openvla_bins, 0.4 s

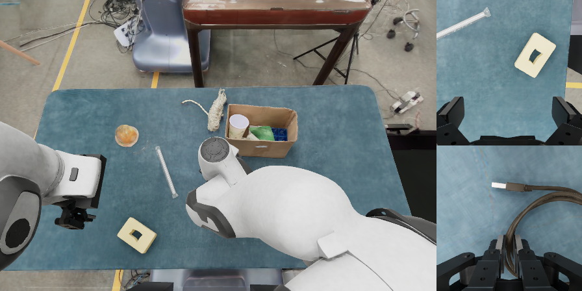R -4 133 857, 1 38 93, 86 46 -20, 9. L -284 116 544, 0 38 92, 0 92 -38, 85. Camera 863, -1 -39 -92

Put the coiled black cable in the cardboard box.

128 111 93 128 127 126 0 128 128 128 128 128 128 255
